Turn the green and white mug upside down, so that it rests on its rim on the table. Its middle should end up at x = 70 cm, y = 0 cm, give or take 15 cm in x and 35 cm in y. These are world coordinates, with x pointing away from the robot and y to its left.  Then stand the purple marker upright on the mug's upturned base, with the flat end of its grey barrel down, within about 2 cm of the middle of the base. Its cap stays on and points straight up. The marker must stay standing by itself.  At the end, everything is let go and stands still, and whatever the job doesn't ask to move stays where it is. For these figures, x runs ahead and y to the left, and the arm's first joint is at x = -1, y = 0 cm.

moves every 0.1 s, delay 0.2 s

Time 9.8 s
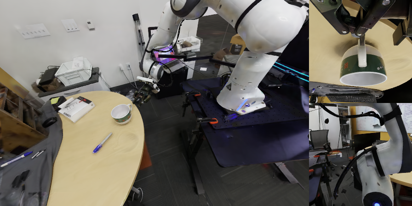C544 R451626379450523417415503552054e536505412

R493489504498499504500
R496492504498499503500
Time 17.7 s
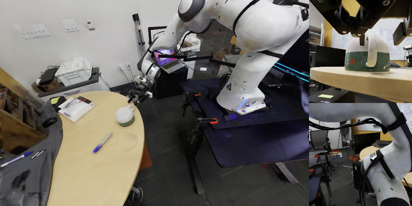C544 R443622381453522415588503452054e548514423

R498464467544499472500
R489475455544501473500
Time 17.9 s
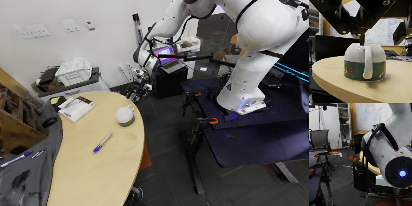C544 R443614382457542420588503453054e548497418

R480486448543502475500
R472492445541503477500
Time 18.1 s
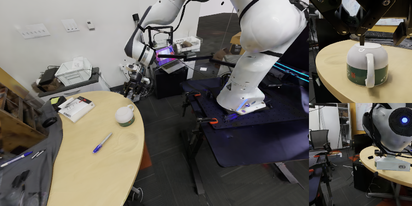C544 R442609376465563431590501455054e544483406

R466497446538505480500
R460499448535506483500
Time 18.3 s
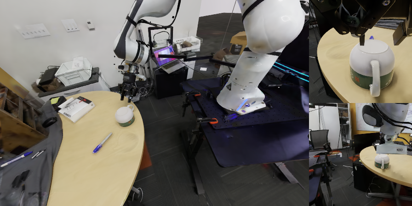C544 R439607367475580446590500457054e539475391

R455503450531507486500
R451506451528507487500
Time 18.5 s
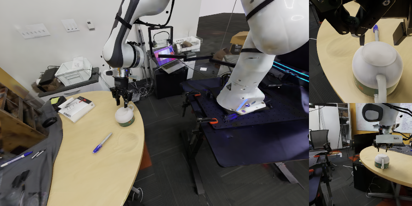C544 R436607357484591463591498458054e534472375

R450512450524507487500
R447518450522507488500
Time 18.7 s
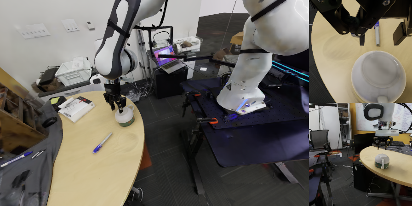C544 R431607347490597478590500457054e531473362

R444524449519506490500
R443527448517506492500
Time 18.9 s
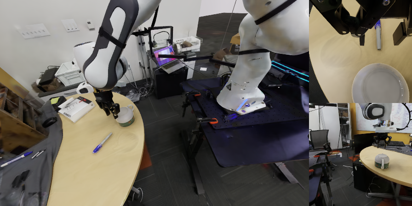C544 R427607338496599489590499455054e528477352

R447526454514506495500
R452523460511505497500
